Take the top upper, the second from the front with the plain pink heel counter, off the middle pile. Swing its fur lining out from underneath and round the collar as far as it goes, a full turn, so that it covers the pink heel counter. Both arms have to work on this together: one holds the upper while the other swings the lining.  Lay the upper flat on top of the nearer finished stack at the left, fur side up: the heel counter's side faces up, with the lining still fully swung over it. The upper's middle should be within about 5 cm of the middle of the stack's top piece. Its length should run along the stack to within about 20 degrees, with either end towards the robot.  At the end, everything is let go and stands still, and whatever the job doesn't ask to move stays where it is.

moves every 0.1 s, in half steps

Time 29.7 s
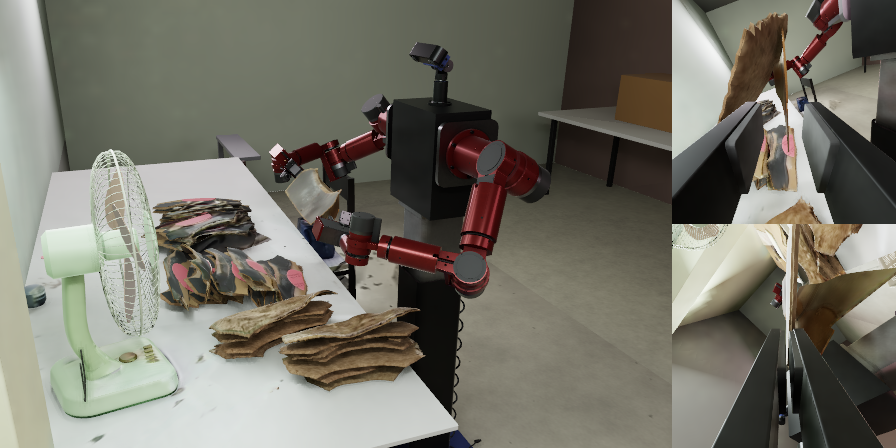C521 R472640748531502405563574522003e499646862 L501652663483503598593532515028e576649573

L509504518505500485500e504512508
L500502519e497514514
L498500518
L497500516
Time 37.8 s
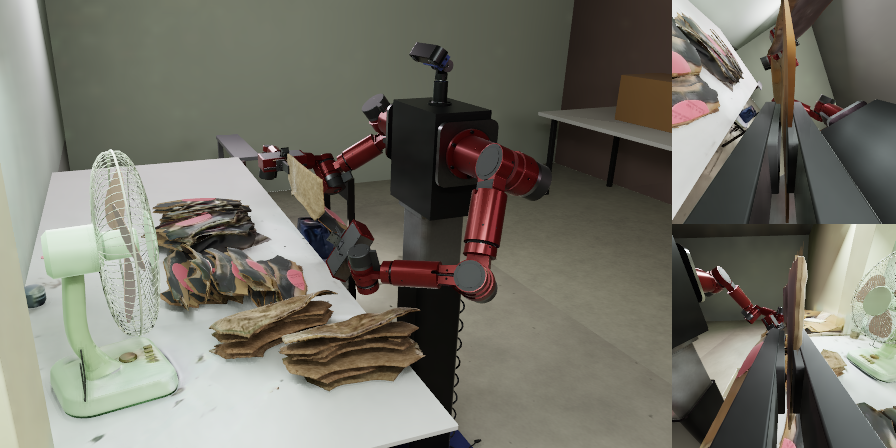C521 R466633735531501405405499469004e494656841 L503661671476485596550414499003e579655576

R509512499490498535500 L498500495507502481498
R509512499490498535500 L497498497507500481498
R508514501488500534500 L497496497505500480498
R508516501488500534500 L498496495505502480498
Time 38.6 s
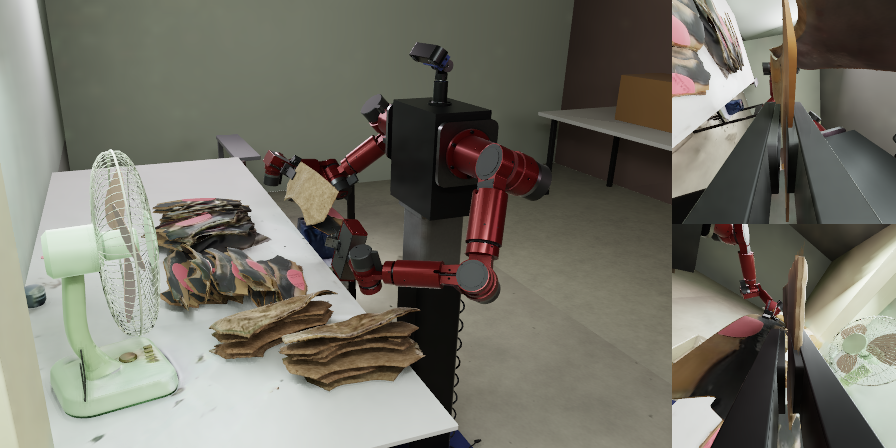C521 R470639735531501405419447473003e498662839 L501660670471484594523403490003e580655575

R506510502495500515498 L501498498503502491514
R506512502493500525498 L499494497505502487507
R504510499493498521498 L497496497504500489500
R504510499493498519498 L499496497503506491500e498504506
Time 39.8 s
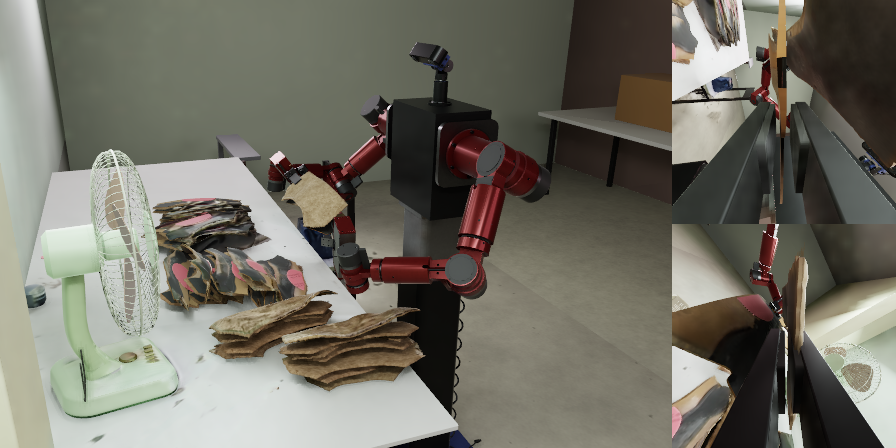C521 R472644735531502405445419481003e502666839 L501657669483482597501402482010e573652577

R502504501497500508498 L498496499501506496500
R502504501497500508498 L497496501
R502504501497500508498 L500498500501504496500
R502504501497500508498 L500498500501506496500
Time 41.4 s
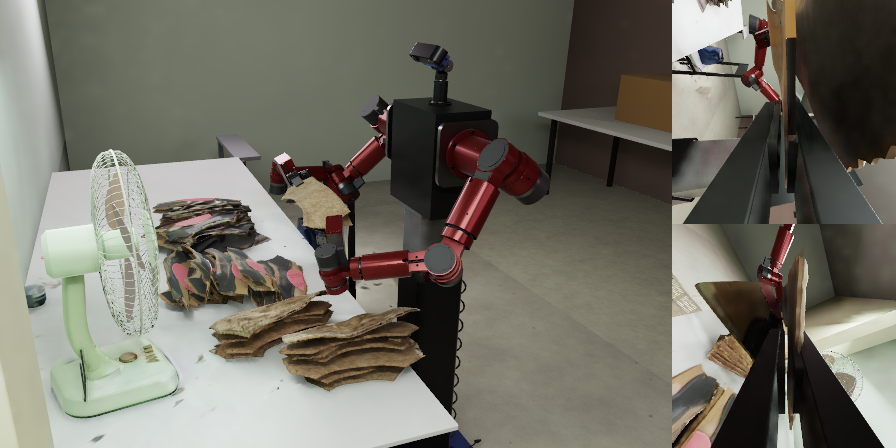C521 R473647736531501405460409486003e505667838 L501655669501479598490403480003e562649586

hold
hold
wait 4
R500500500500500500514
R500500500500500500507
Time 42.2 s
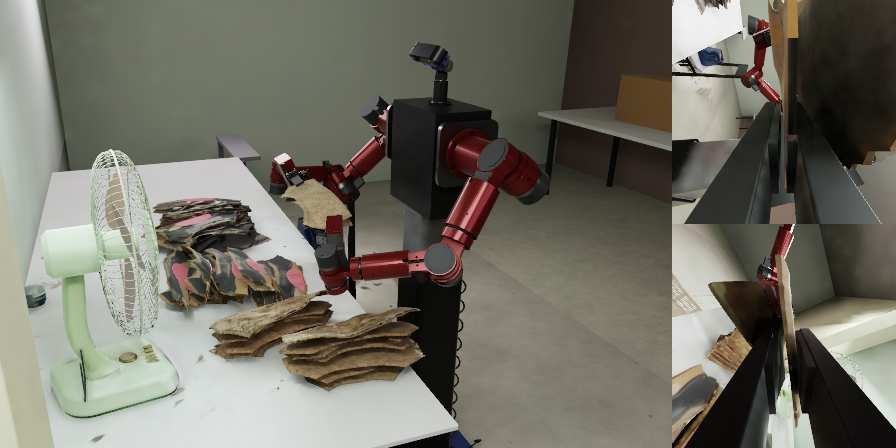C521 R473647736531501405460409486011e505667838 L501655669501479598492402479003e562649586

hold
hold
hold
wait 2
R496500511
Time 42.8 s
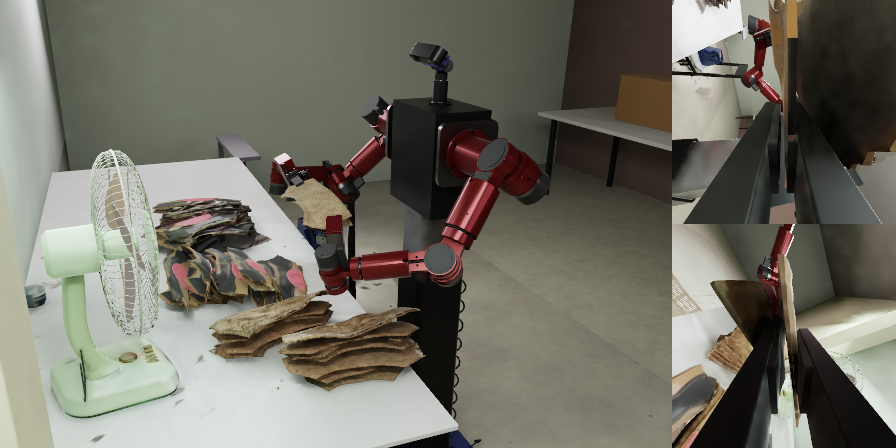C521 R473647736531501405460409486010e505667839 L501655669501479598491403479003e562649586

R492500523
R491500526
R491500526
R492500516
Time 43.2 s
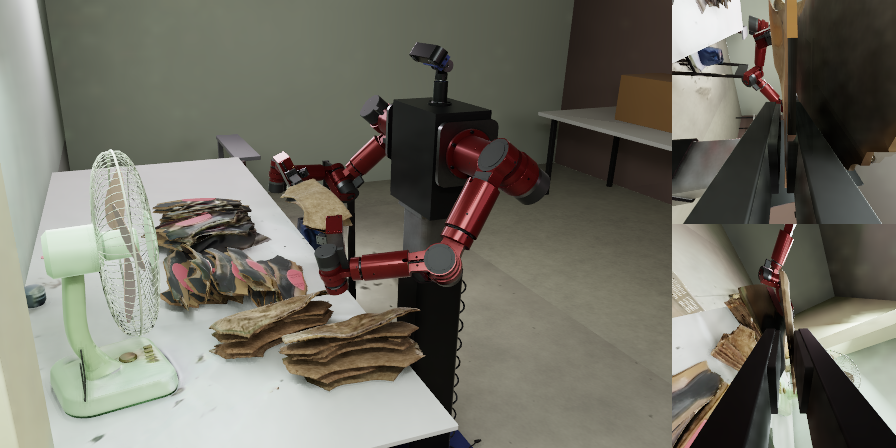C521 R472647741531501405460409486010e505666841 L501655669501479598491403479003e562649586

R492500516
R491498525
R491498526
R491500526e501502503
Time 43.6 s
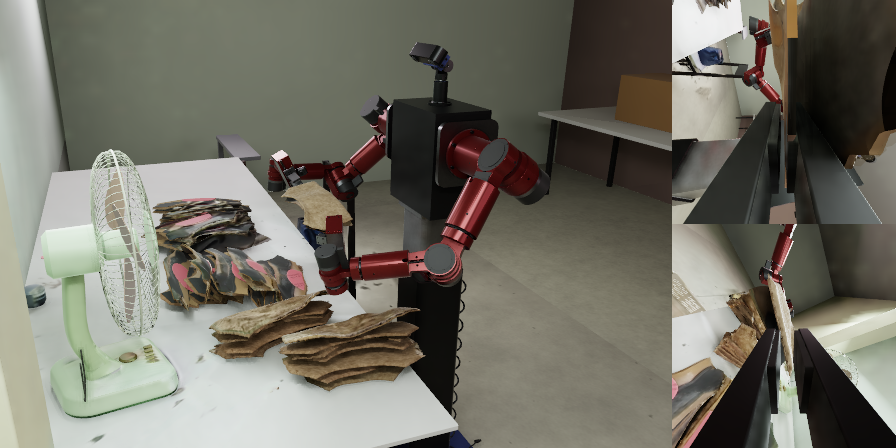C521 R470647746531502405460409485010e505666843 L501655669501479598491403479003e562649586

R491500526e502502501
R490498524
R490500524 L498504499497494501498
R491498526 L494508498497488501498
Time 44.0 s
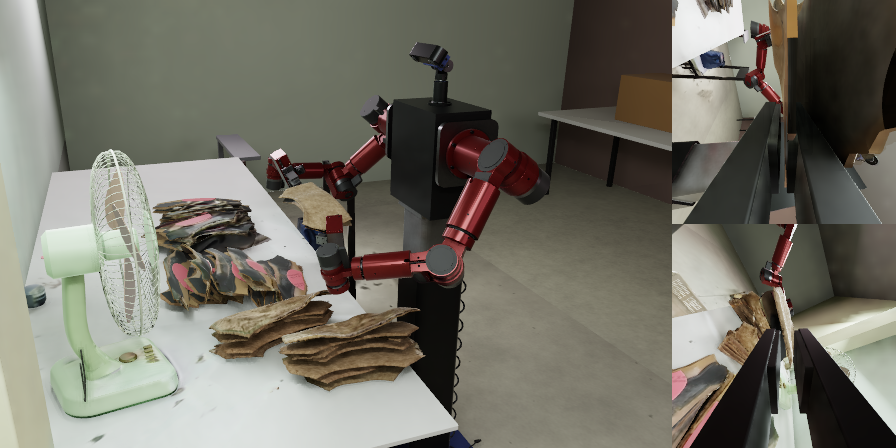C521 R469647752531501405460409486010e505666845 L501656669498480598492402480003e564649584

R491498526 L498510495497488501498
R489500526 L498510495495488502498
R489500526 L498512495495486502498
R495500515e500504494 L501508496497492501498
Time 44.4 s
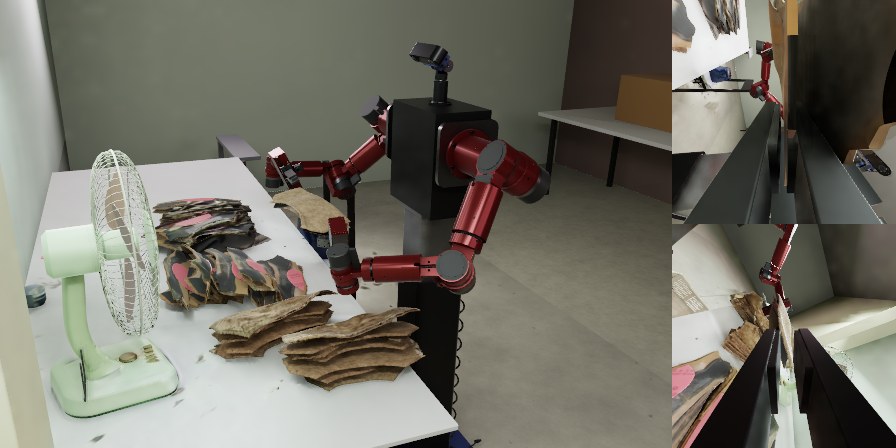C521 R467647757531502405460409485010e505665847 L500657668489483598496402482003e570651580

R499500504e500508487 L499514496495484502498
L490520492492470506498
L494528487490468505498
L498528489490468505498
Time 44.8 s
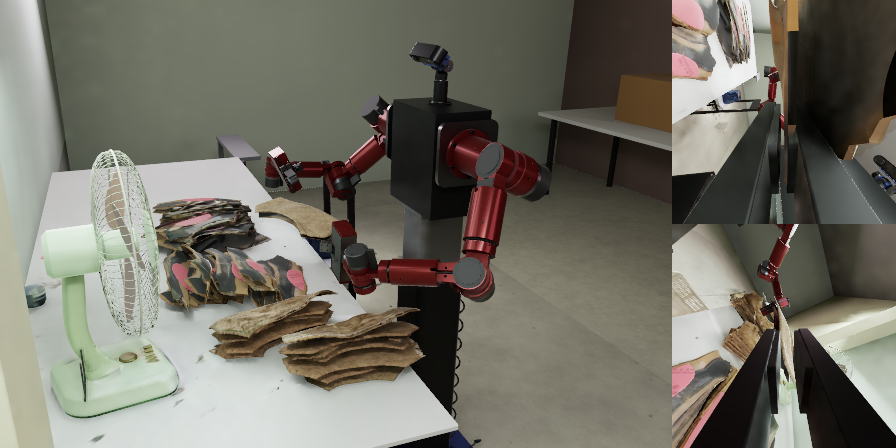C521 R467647757531501405460409486010e505666845 L497661666468488594503401488003e579654575

L499528491489468507498
L499526491490468505498
L499526491490468505498
L497528490490468505498
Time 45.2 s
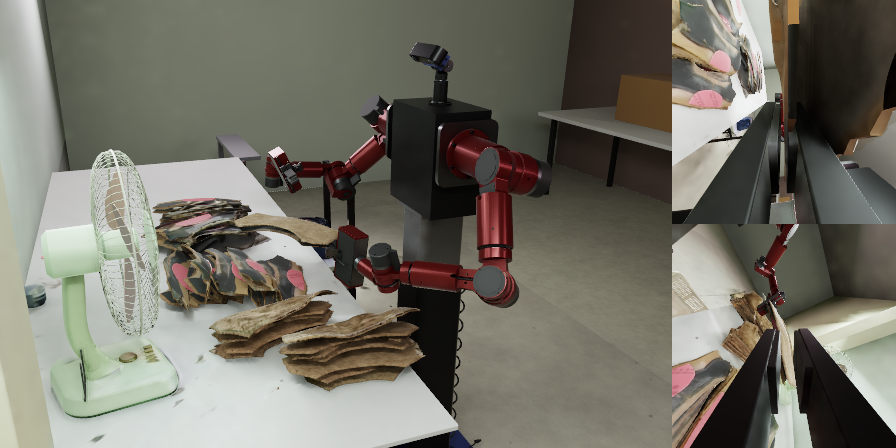C521 R467647757531501405460409486010e505666845 L496667664445493583510400498003e591658572

Re500506487 L501526492490468505498
Re500506487 L501526490490468505498
L501526492494468500498
L501526492497466497498
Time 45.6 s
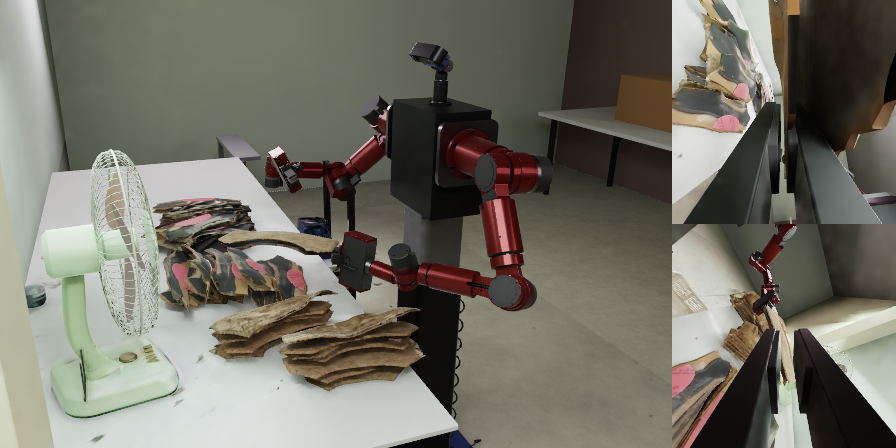C521 R467647757531501405460409486010e505666844 L495672662425498567511401508003e601664576

L501524492499466497498
L501526492499466496498
L502524494499466496498
L502524494501466498498
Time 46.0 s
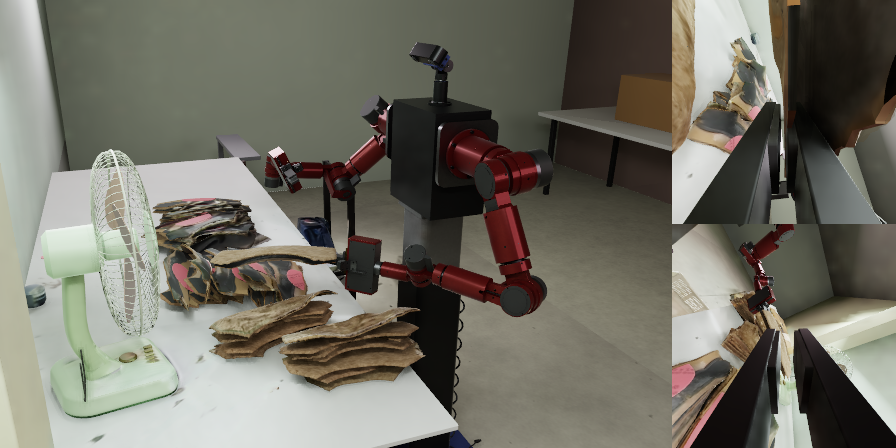C521 R467647757531501405460409486010e505666844 L494678659410500544506401513003e612675589

L501524492501466498498
Re500506487 L501526492501464496498
Re498506487 L503522492501464496498
L501520492501466496498e544522623
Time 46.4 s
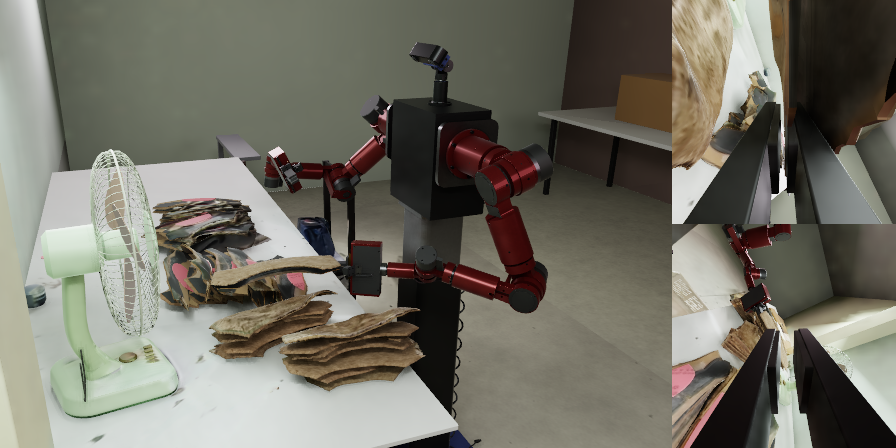C521 R467647757531501405460409486010e505667843 L494683656402502519501401515003e623683613

L501514496501480496498e524510576
L501512498501482498498
L501516492499476497498
L503518492501476496498
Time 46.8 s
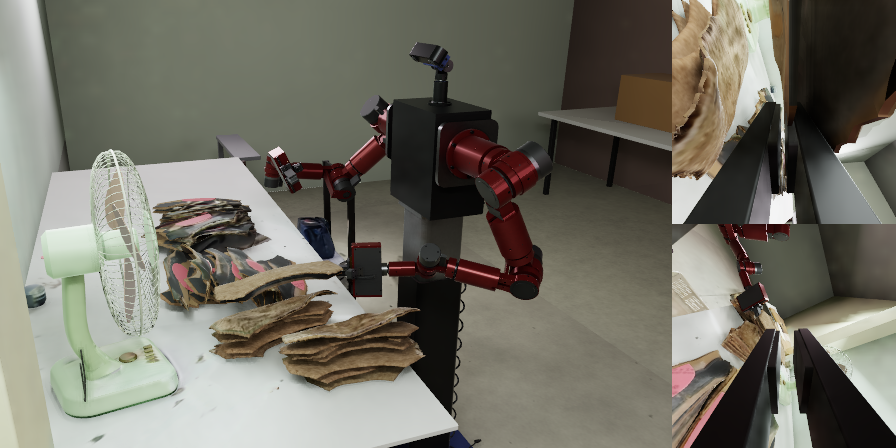C521 R467647757531501405460409486010e505667842 L494686655400504502496401516003e629684632

L501514496501486496498
L501514498503494497498
L501512498501498498498
L501514496501498496498e500500500
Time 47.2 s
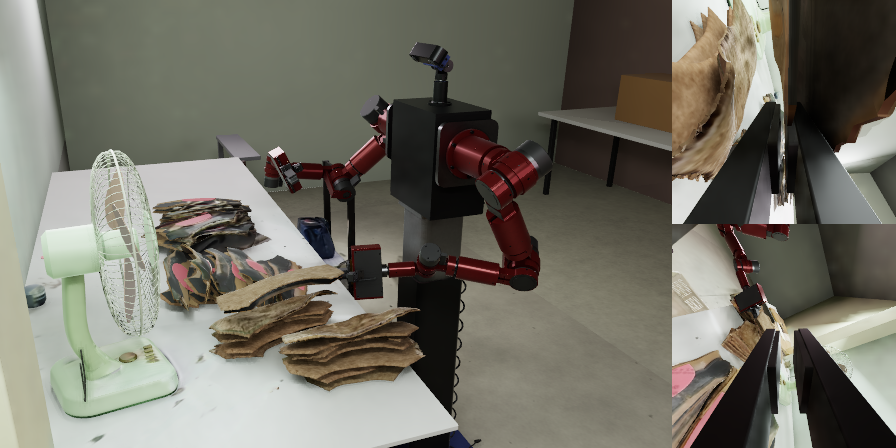C521 R467647757531501405460409486010e505667842 L494689654400506497493401514003e630683641

Re500504489 L501512498501498496498
Re498504487 L500508500
L500506500501498498498
L501508498
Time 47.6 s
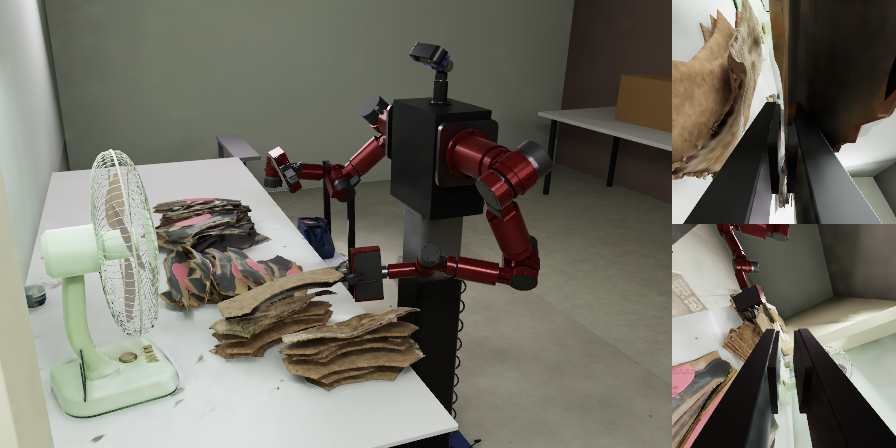C521 R467647757531501405460409486009e506668841 L494691654400508496491401513003e630683641

L501508498
L501506498
L500506500
L500506500
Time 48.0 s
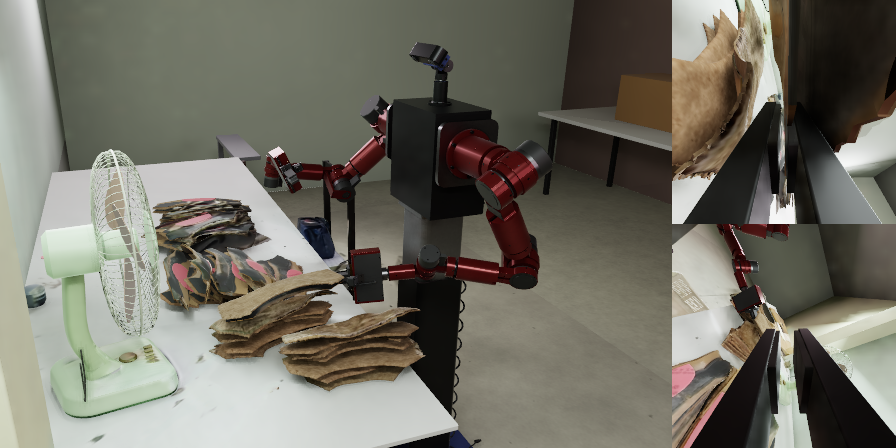C521 R467647757531501405460409486009e506668841 L494692654400508496491401514003e631682643

L500504500
L500504500
L500506500
L500506500
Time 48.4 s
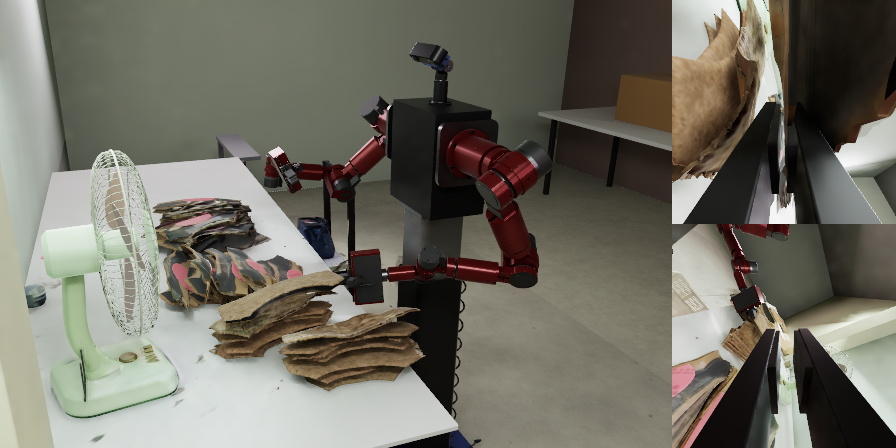C521 R467647757531501405460409486009e506668841 L494693654400508496491401514003e631682644

hold
L501502498
Re500504489 L501504498
Re498504487 L500506500
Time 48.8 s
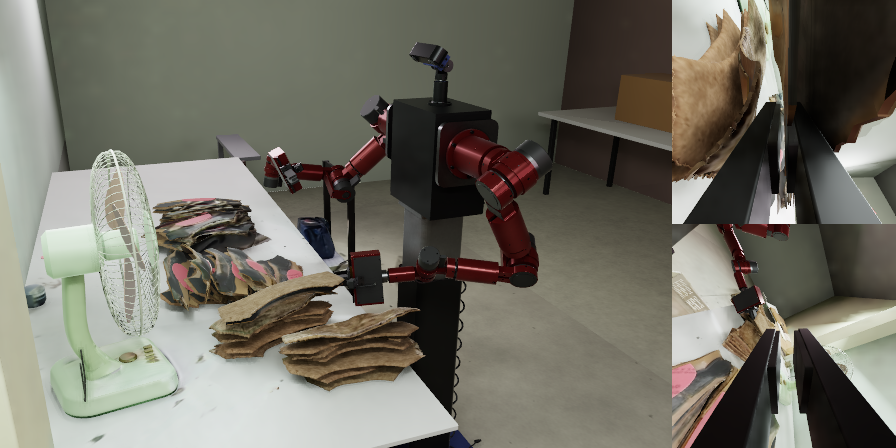C521 R467647757531502405460409486009e506668840 L495694654400508496491401514003e631682644

L500506500
L500504500
hold
hold
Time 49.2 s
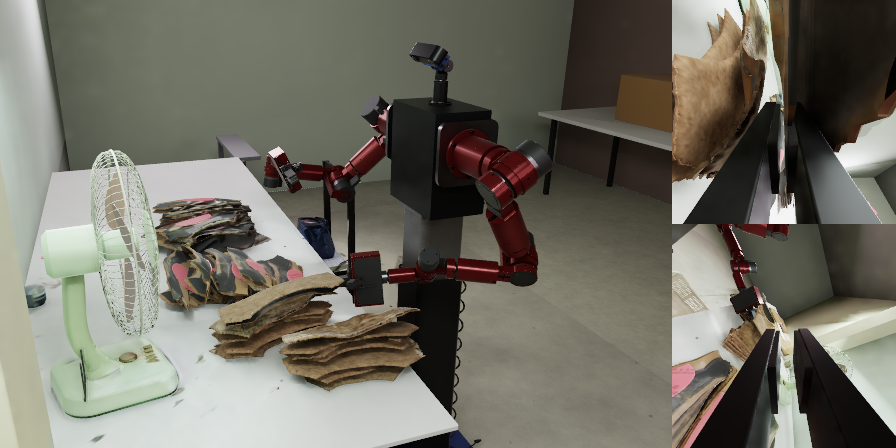C521 R467647757531501405460409486009e506669839 L494695654400508496491401513003e631682645

hold
hold
hold
hold
L499508504
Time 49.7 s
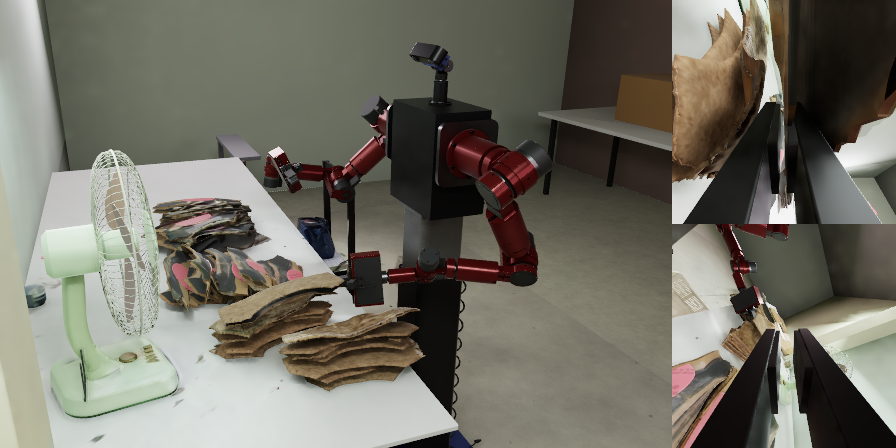C521 R467647757531501405460409486009e506669839 L494695654400508496491401514003e631681646

L495516507
L497510503500498500514
L500502500500498500511
hold
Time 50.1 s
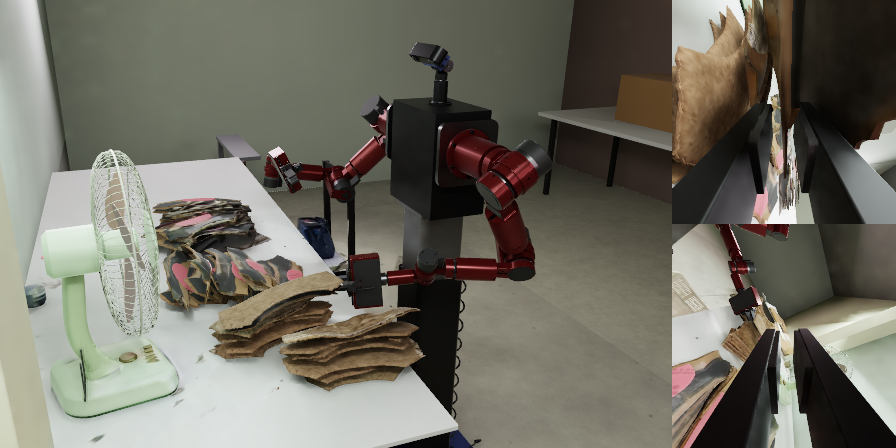C521 R467647757531501405460409486009e506669839 L494696655400508495491401514015e631680651

hold
hold
hold
L511498500
L523498500
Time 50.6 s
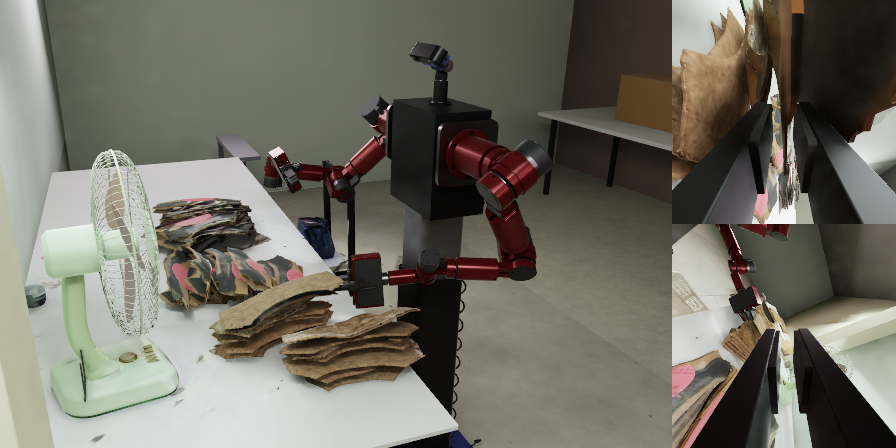C521 R467647757531501405460409486009e506669839 L496696655400508495491401514014e632680651

L523500502
L523500502
L527498503
L527500501
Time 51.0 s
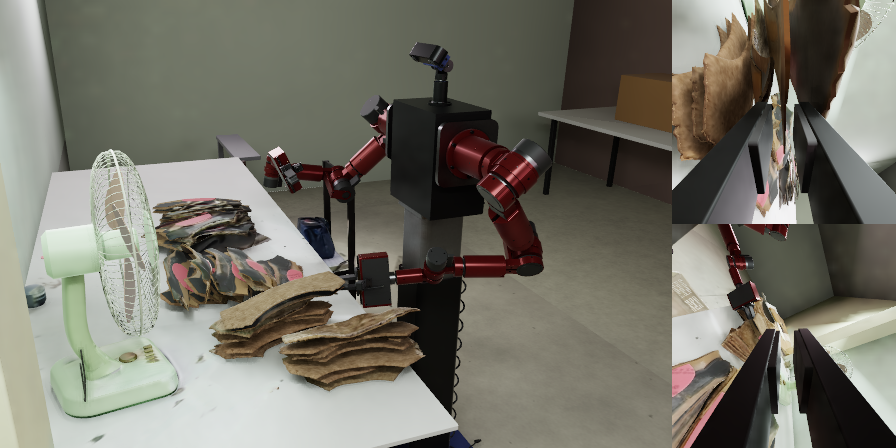C521 R467647757531501405460409486009e506669839 L501696655400508496491401514014e637677653

L527500501e525490507
L525500500
L518500502
L523490502
